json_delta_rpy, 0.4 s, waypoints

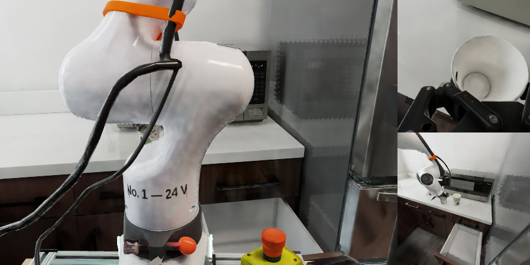R 608 124 83, 56 34 -76, 53 -85 1, 79. Camera -445 -66 443, 94 2 -34, 2 -100 -1

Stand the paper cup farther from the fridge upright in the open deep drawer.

{"arm": {"position": {"x": -2.8, "y": -3.6, "z": 37.8}, "rotation": {"roll": 0.2, "pitch": 0.7, "yaw": -0.4}}}
